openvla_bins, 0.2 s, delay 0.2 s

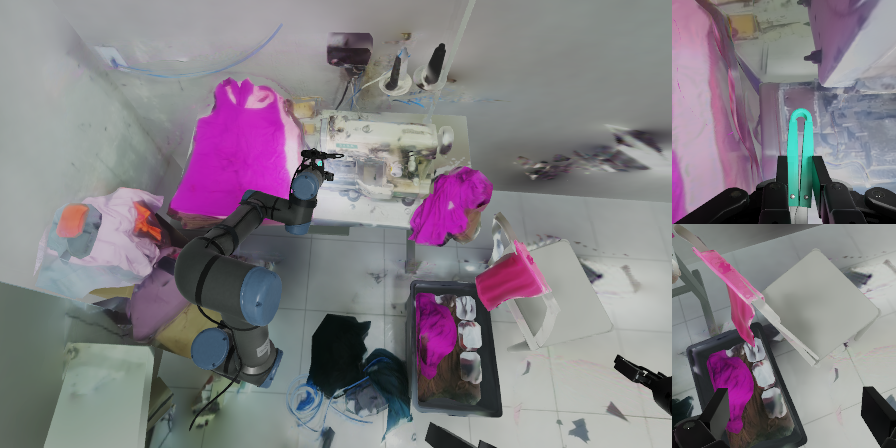R 709 337 851, 18 -8 98, 92 38 -14, 88. L -67 -192 1336, 8 -28 96, 99 12 -4, 18. Camera 1325, 0 -37 -93

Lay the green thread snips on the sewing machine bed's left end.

128 128 128 128 128 128 255 129 124 134 128 128 128 0
